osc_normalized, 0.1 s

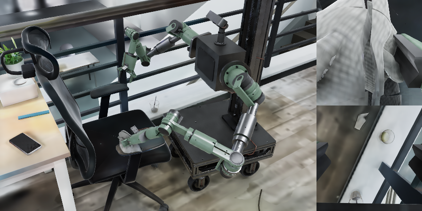R 410 -464 583, 27 -1 -96, 59 -79 17, 75. L 585 282 680, 31 -70 -64, -91 -41 0, 45. Camera 854 1477 1718, -28 -78 -56, -94 34 0

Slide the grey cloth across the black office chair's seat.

[0.000, 0.000, 0.000, 0.000, 0.000, 0.000, -1.00, -0.002, 0.001, 0.004, 0.000, 0.000, 0.000, -0.05]
